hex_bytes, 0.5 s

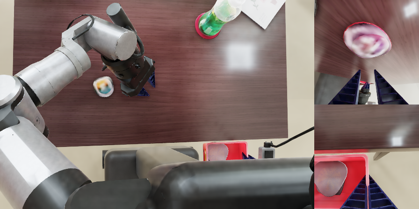R 474 896 -115, -2 85 52, 100 0 3, 5. L 133 840 98, 44 85 -29, 55 -1 83, 31. Camera 865, 18 98 6, 98 -18 0

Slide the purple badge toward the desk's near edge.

800800800800800800FFF90B7FE7527EE7F87DEB2B
